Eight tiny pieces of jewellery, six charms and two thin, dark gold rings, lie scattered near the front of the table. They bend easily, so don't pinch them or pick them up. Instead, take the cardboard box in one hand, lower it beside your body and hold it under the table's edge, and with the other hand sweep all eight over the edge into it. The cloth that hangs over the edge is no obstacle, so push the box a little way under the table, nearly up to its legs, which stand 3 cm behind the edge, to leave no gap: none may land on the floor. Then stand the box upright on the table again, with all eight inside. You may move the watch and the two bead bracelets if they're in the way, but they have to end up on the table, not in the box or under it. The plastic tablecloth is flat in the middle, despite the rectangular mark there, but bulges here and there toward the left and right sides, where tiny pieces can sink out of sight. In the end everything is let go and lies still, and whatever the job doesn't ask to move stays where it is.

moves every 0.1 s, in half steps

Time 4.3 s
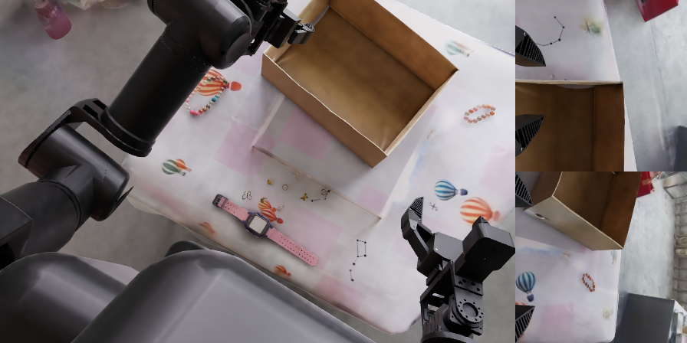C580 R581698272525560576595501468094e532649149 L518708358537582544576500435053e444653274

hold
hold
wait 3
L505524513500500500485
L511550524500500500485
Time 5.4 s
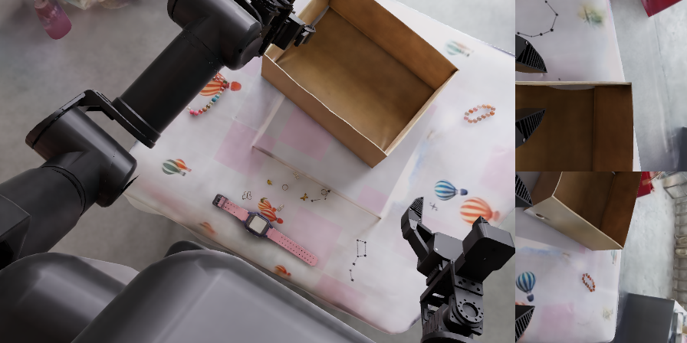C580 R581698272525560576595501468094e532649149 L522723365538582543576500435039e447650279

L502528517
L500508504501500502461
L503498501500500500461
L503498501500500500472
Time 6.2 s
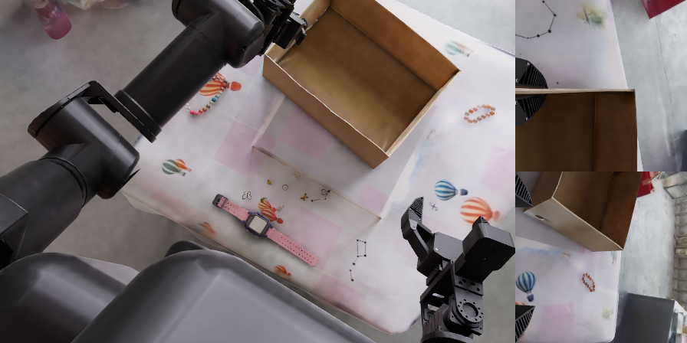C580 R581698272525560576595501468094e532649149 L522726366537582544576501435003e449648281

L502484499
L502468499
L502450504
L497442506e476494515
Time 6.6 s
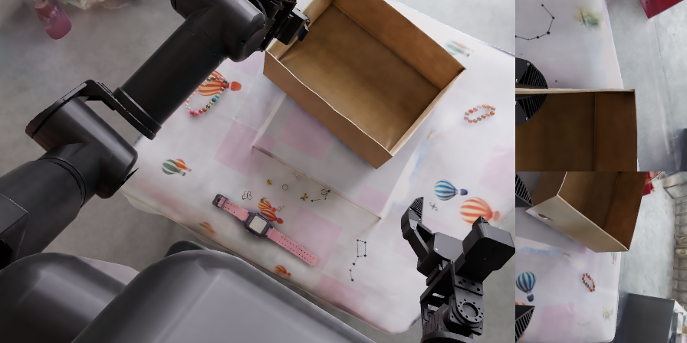C580 R581698272525560576595501468094e532649149 L523719365537583543576500435003e448648281

L498462505e478494514
L498484508
hold
hold
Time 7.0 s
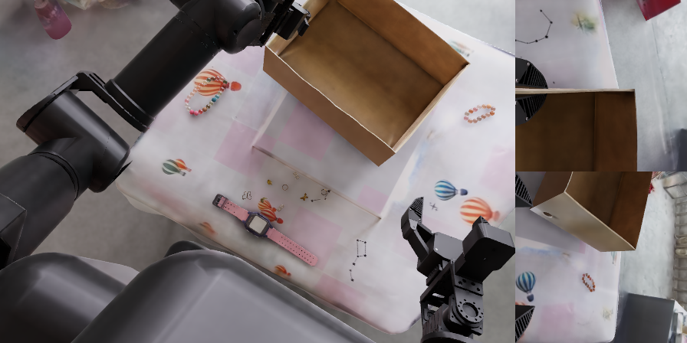C580 R581698272525560576595501468094e532649149 L522716366537582543576501435003e446647283

hold
L482498492
L466498482502498499498
Re530496488 L440504469500496500498
Re542494485 L428504459497494499498
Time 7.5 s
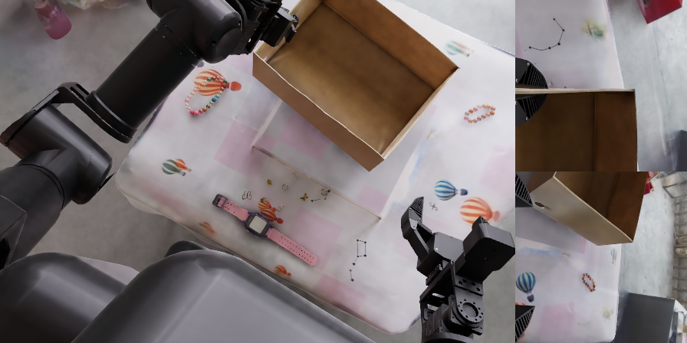C580 R581698272525560576595501468094e535649148 L514715362536582544577500436003e437651278

L409504453500494500498
L401504446500494500498
Re536494487 L394506441498492501498
Re544492485 L397502444500492500498
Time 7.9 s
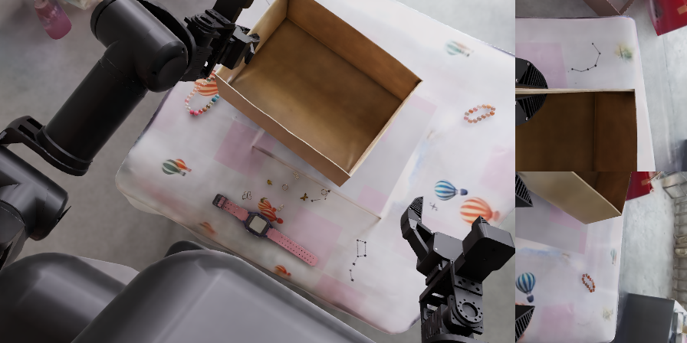C580 R581698272525560576595501468094e539648147 L495715351535582546580500440003e421654265

L397502444500492500498e410496433
L396504442498492501498e411488432
L393504444499494503498
Re537492489 L396504445501494502498
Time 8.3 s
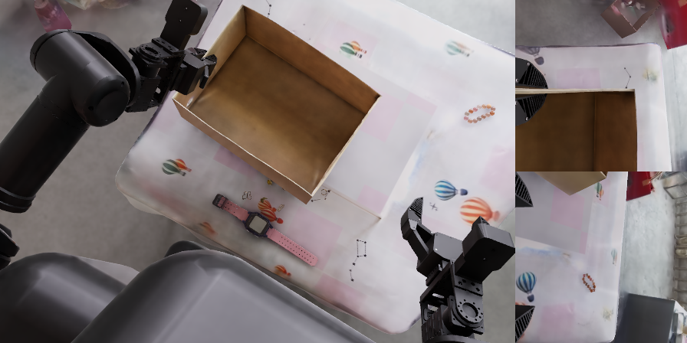C580 R581698272525560576595501468094e541648146 L475715340532582548582500443003e404652251

Re538492491 L396504442500492500498
L395504440498492501498
L394502441498494501498
L394502441501494502498
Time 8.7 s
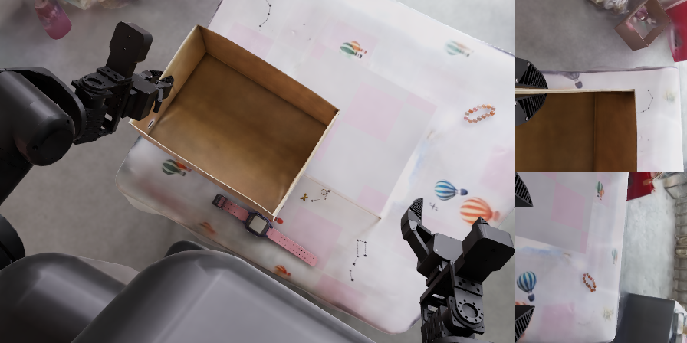C580 R581698271525560576595501468094e544647145 L457715330531582549585500447003e391645237

R481504499495492498470 L394504441499492503498
R464512497491482496470e547488491 L393506439499492503498
R450514495488476495474e554486491 L394502439499492503498
R444516493486472494487 L397504430498492501498
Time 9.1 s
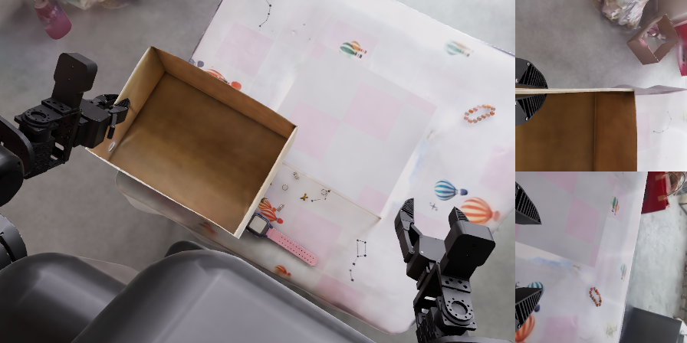C580 R573701270517565574598496481066e552645144 L435715317528581551588500452003e382631219

R441514495486472496500 L403504425498494501498e489434411
R441514495486472496500 L407506416497494504498e498434412
R440516494486470494500 L418502410
R440514494487470493500 L423502407
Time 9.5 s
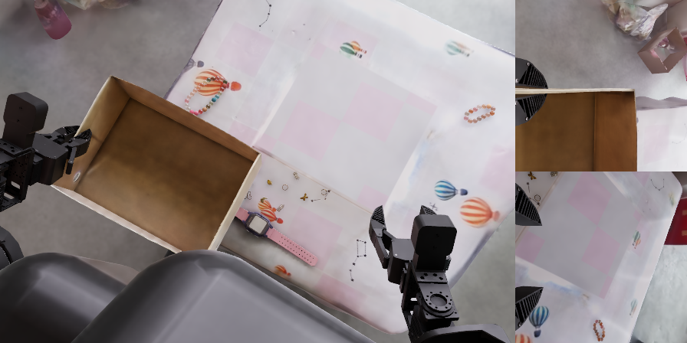C580 R563705269506571570600493499065e560644146 L420715304527581552589500454003e381619204

R440514494487472493500 L430504399
R440516494486472494500 L433506393
R441514495486472496500 L437504391
R443514494486472496500 L441506389
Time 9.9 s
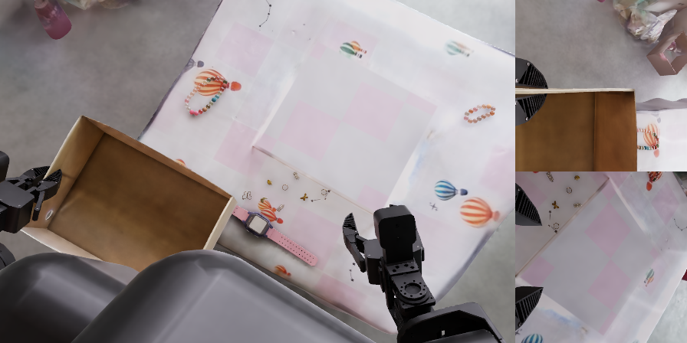C580 R549709267494579561597490523065e568645153 L407715282526581552589501454003e384603191

R442516493486470494500 L443510394e504436478
R442516493487470493500 L449512400e495444491
R443516492487472493500 L459528420
R444520489486472494500 L468542436
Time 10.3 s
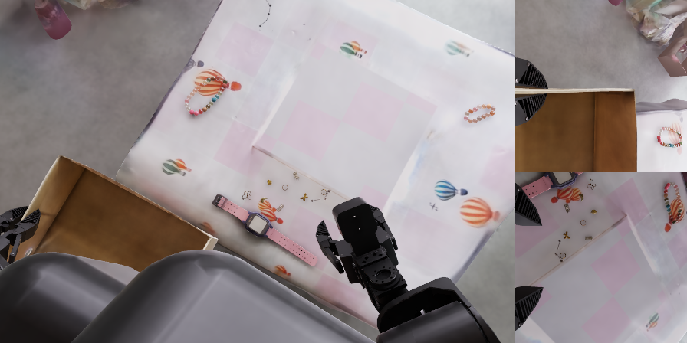C580 R538712266487584552591489541065e573647162 L398717266526582551589501454003e384595187

R445518491486472494500 L479562461e491534516
R446518493485472492500 L488578477e487554530
R444520493486470494500 L497590490
R444520493486470494500 L500596496
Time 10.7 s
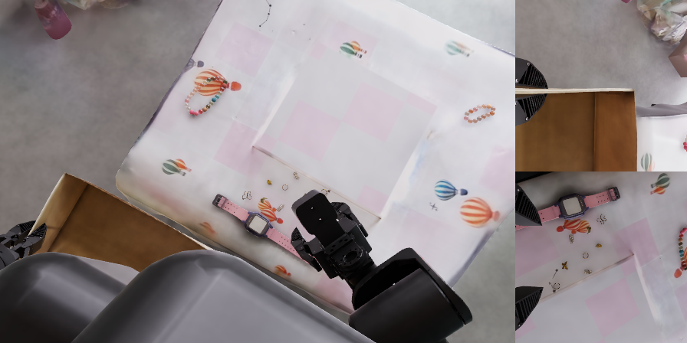C580 R525716264480591537578492562065e576650178 L395734260525582551589501455003e384607192

R449520489485472492500 L503596501
R445518491487472493500 L501596502
R450522491486472494500 L501594502e519584544
R451526490485472492500 L502594499e525584550
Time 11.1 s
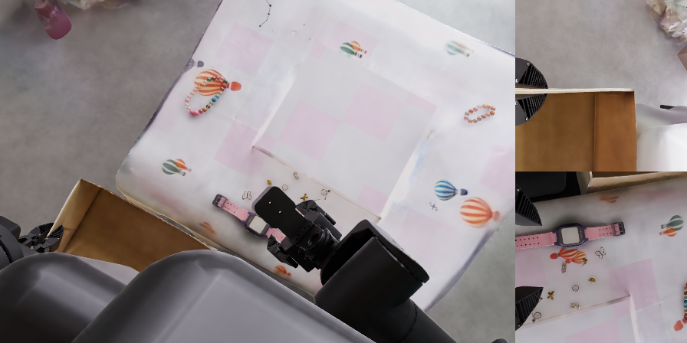C580 R513720263477595523564497577065e576650194 L395753261526582551589501455003e388624198

R459530495486474491500 L505578504
R460534494487474493500 L508562507
R469542501493486495500 L517538516
R471546504 L522524520
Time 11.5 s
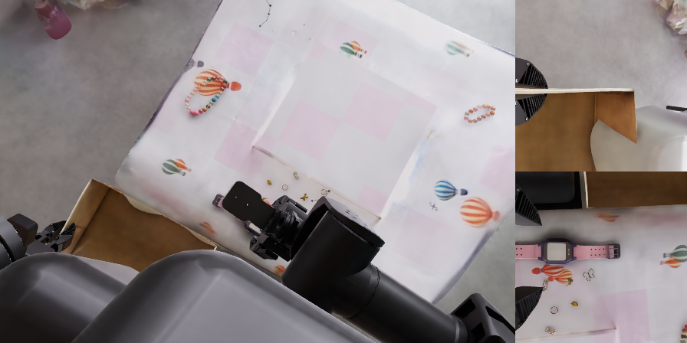C580 R504727264478596514553499585065e572650207 L398764263525582551589501455003e393635205

R479544500 L525510525
R486540494 L528504526
R493526490 L528500526e488500516
R498514488 L523500526e487500518
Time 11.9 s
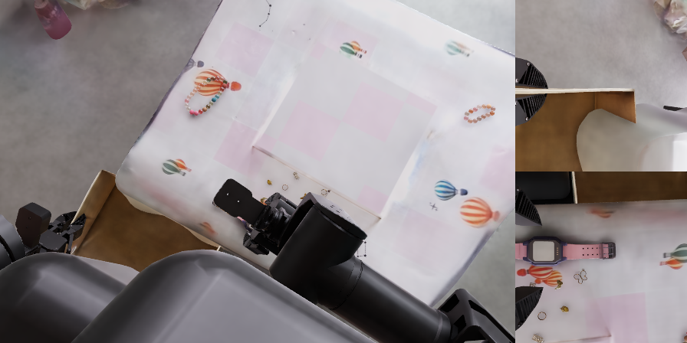C580 R501732265478597514553499585065e568651208 L402765268525582551589501455003e392636207

R499508489e507496501 L514500513
R501508488e507496501 L512500505
R506504494 L508498507
R506502499 L507498505
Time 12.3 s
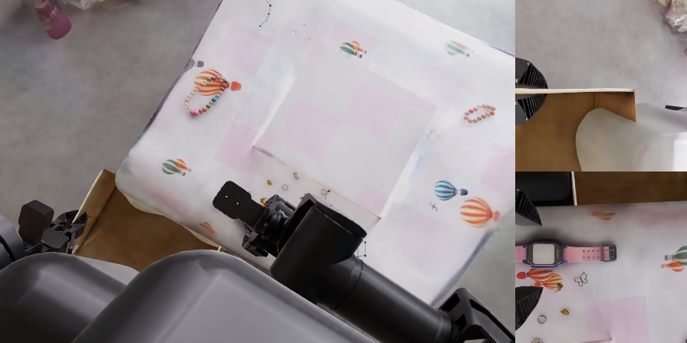C580 R501732264478597514553500585065e569651208 L402765268525583550589501455003e392636208

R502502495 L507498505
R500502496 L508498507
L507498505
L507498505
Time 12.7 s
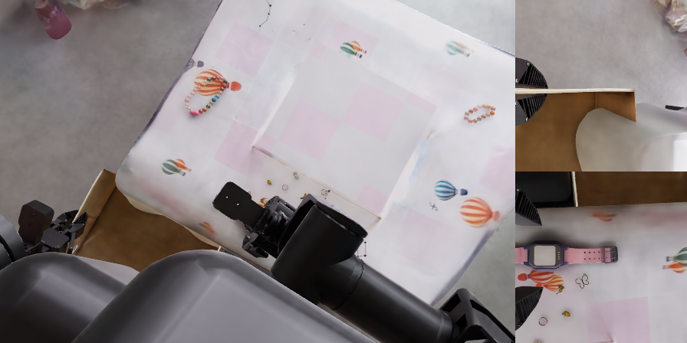C580 R501733263478597514553500585065e569651208 L402765268525583550589501455003e392636208

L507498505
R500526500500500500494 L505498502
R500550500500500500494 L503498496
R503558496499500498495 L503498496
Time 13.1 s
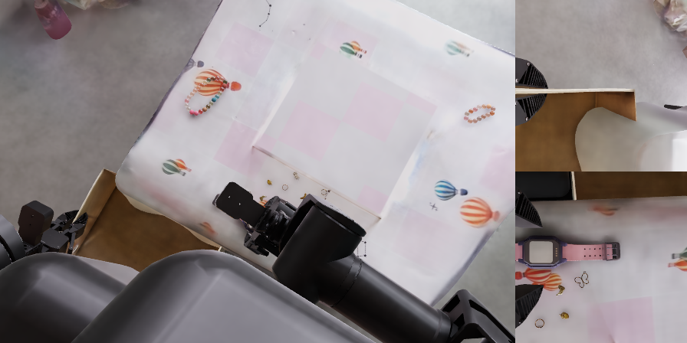C580 R502738265478597514553499585060e568651208 L403765268525582551589501455003e392636208

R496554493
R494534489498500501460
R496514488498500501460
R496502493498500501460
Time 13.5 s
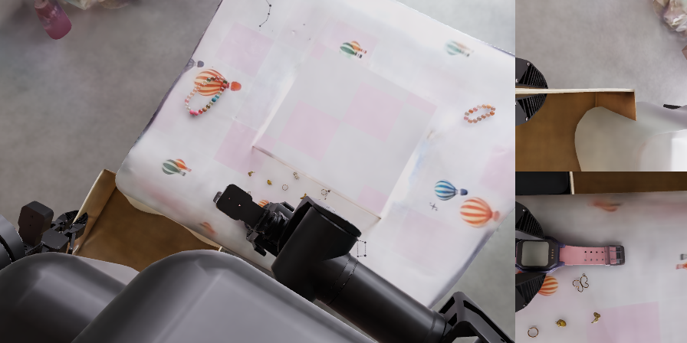C580 R501743265478596515553499585036e567652208 L403765268525582551589501455003e392636208

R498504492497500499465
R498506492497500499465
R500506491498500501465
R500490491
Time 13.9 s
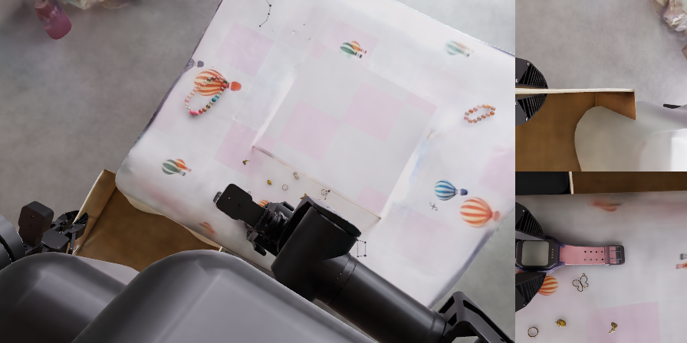C580 R501743265478596514553500585033e567652208 L403765268526582551589501454003e392636207

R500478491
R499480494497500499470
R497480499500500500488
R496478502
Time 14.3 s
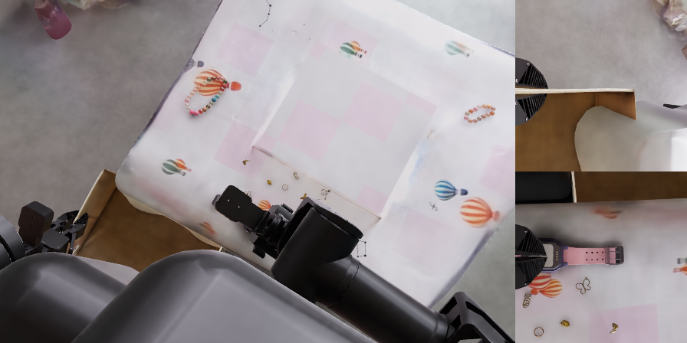C580 R501739263478597513553501585000e568652207 L403765268526582551589501454003e392636208

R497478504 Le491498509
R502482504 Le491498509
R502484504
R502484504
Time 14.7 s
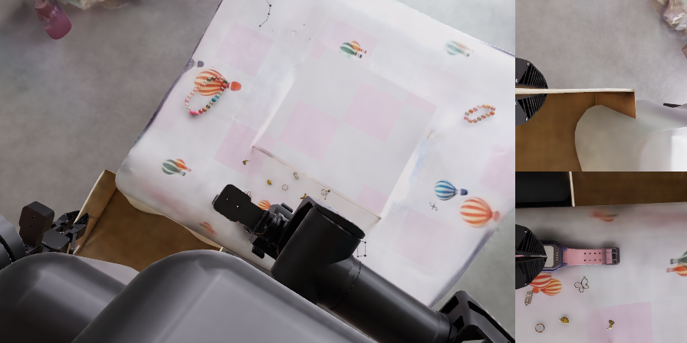C580 R501736263478597513553501585000e569651208 L403765268526582551589500454003e391635208

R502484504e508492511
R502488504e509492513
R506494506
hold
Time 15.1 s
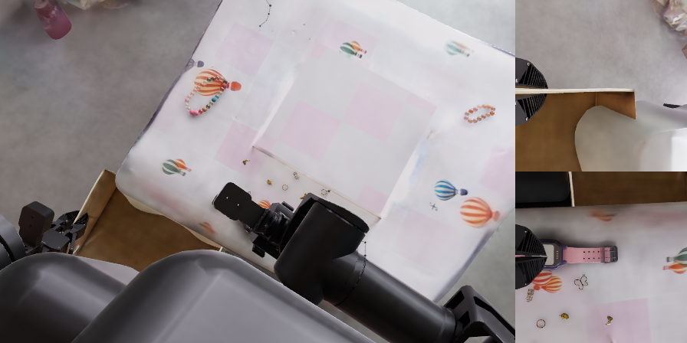C580 R501734263477596514553500585000e570650209 L403765268526582551589501454003e391635208

hold
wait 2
R500506500499500498540
R499512498498500496540
R499514498498500496540
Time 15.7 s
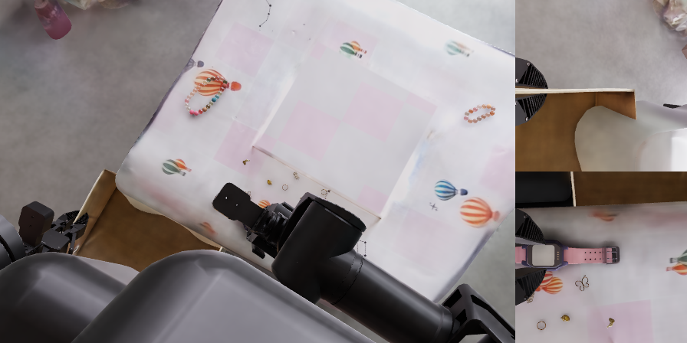C580 R501735263479597513553500585031e569651210 L403765268526582551589501454003e391635209

R498514501498500496531
R498516501498500496519
R498514501499500498510
R500514500499500498500
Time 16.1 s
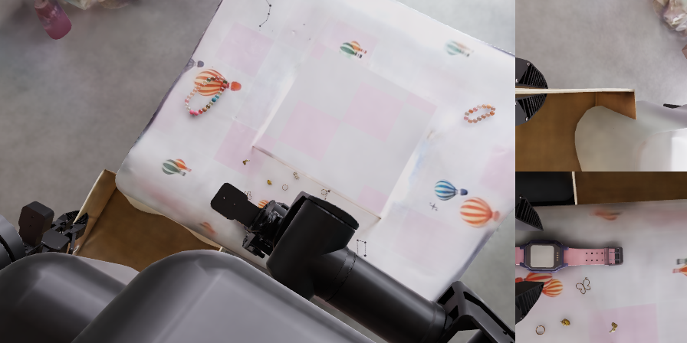C580 R501738263481597511553501585055e567651211 L403765268526582551589501454003e391635209

R498514501498500496500
R497512499
R498514501e500496513
R500516500e502494512
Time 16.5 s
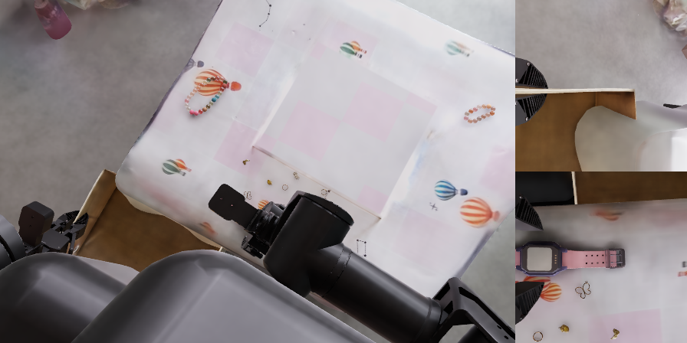C580 R501741262482598511553501585055e566651212 L403765268526582551589501454003e391635209

R503512505
R499512503
R498514501
R498512501
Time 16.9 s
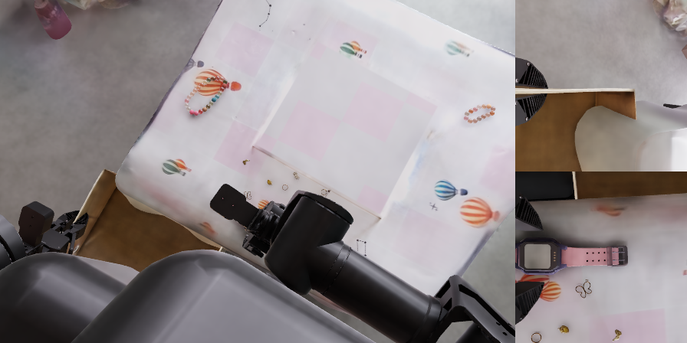C580 R501743263482598511553500585055e566651213 L403765268526582551589501454003e391635209

R498512501
R496512500
R497512499
R497512499
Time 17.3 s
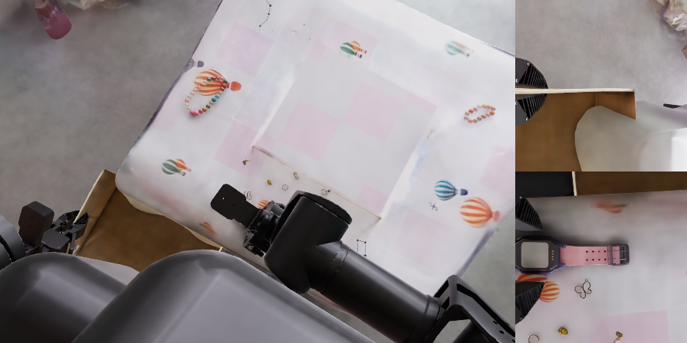C580 R501745263482598511553500585055e566651213 L403765268526582551589501454003e391635209

R496510497
R496510497
R496508497e501496511
R495510496e501496511
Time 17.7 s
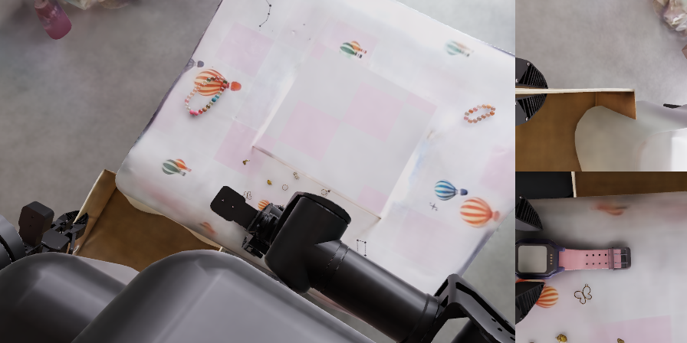C580 R501747262482598510553501585055e566650214 L403765268526582551589501454003e391635209

R502508504
R499508503
R500500500
R500500500
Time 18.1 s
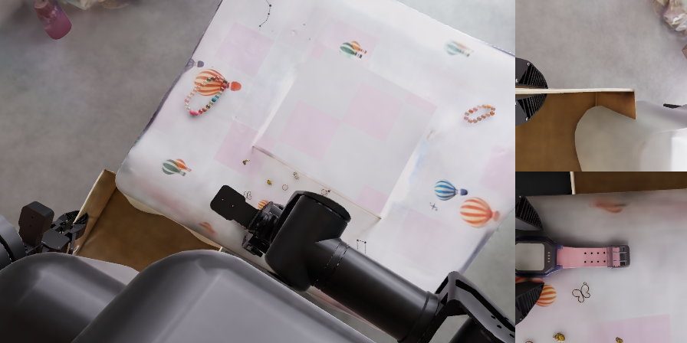C580 R500748263482598511553500585056e566650214 L403765268526582551589501454003e391635209

hold
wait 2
R498498501500500500491
R500494500500500500491
R500496500500500500460
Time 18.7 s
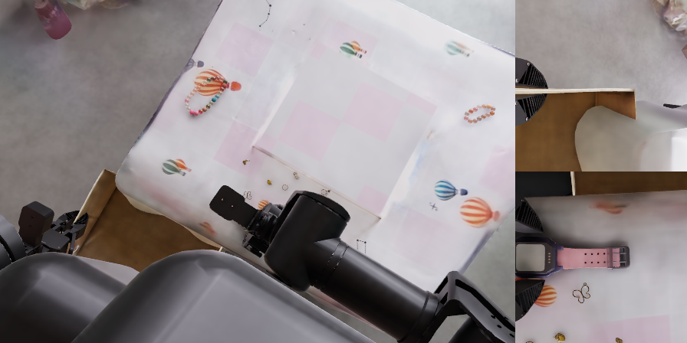C580 R500747263482598511553500585046e566650214 L403765268526582551589501454003e391635209

R501498502500500500460
R503500501500500500460
R502500499500500500460
R502500499500500500460
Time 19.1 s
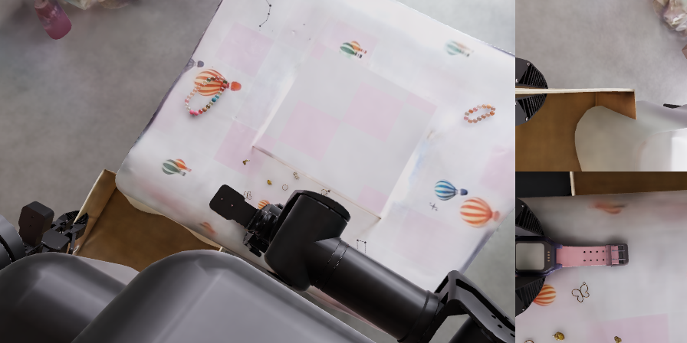C580 R500747263482598511553500585042e566650215 L403765268526582551589501454003e391635209

R502486499
R502470499
R498450505
R497440506
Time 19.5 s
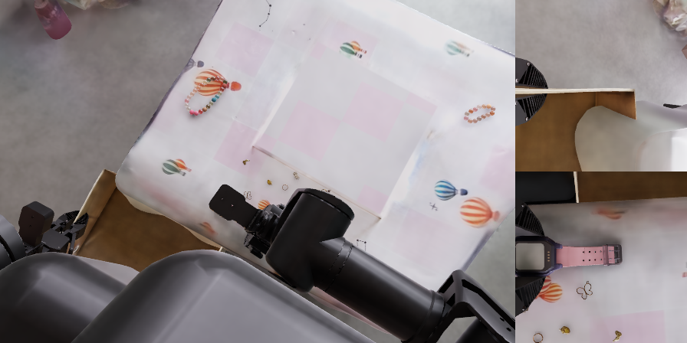C580 R501742262482598510553501585042e567650214 L403765268526582551589501454003e391635209

R497460506
R497486506
hold
hold
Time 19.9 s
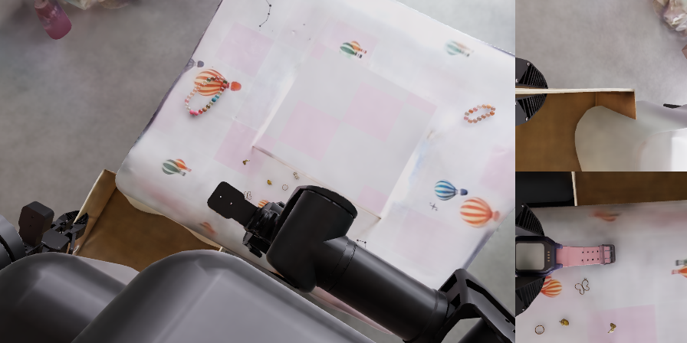C580 R500737263482598511553501585042e568649214 L403765268526582551589501454003e391635209

hold
hold
R510482497500502500490
R519466492500504500490
R533450489501508502490
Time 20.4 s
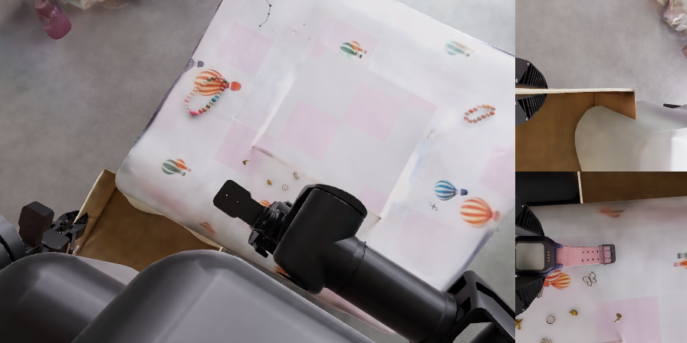C580 R503734263483598511554500584042e570649214 L403765268526582551589501454003e391635209

R542442482501510502490
R553454485501522502490
R555466489499532503490e537490464
R571484494498540501490
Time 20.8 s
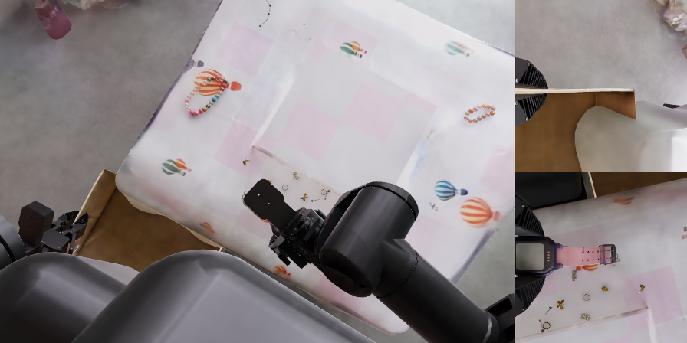C580 R514724260484598514565500576042e577647207 L403765268526582551589501454003e391635209

R581494502500544500490
R579502492498546501490
R578504492498546501490
R580506493496546502490e510498442
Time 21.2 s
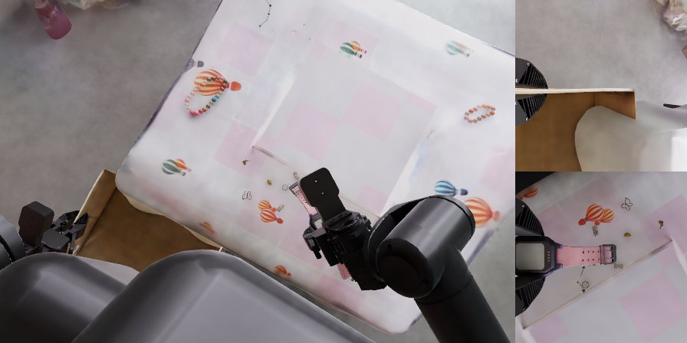C580 R533722262490598520588499547042e579649193 L403765268526582551589501454003e391635209

R582506492496546502490e517492450
R588506496500546500490
R580506493498546501490
R578510492498546501490
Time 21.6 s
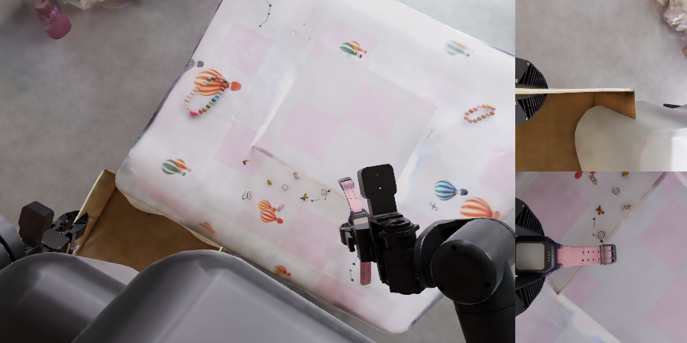C580 R551722262497597522599499516042e582647184 L403765268526582551589501454003e391635209

R576512493499548503490e521484466
R567522489496544502490e524482473
R563534491496538497490
R542550493498524501490
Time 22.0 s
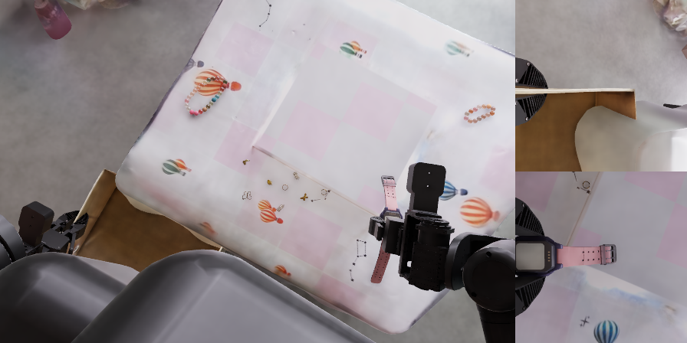C580 R564725263503597522599500489042e584645180 L403765268526582551589501454003e391635209

R535564488498512501490
R518564486496506502490
R504560486
R496554493
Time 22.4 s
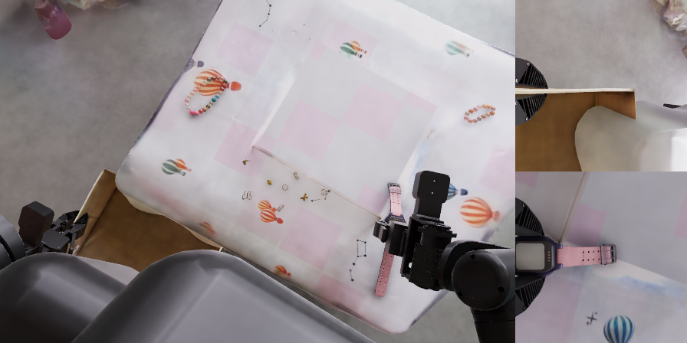C580 R569739262503598521599500483042e583646180 L403765268526582551589501454003e391635209

R497548499
R497542499
R496536497
R496520500
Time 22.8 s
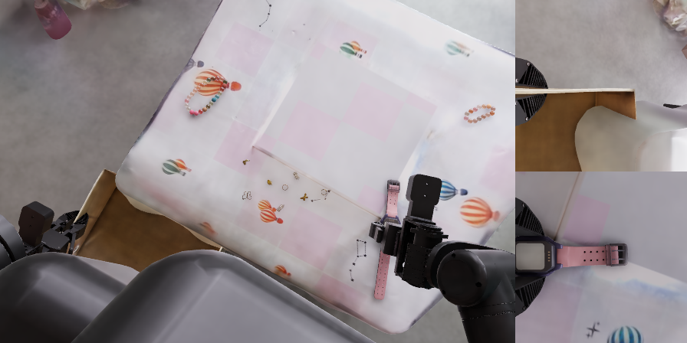C580 R569746261503598521599500483042e582647181 L403765268526582551589501454003e391635209

R497508499
hold
hold
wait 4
R497502499500500500515
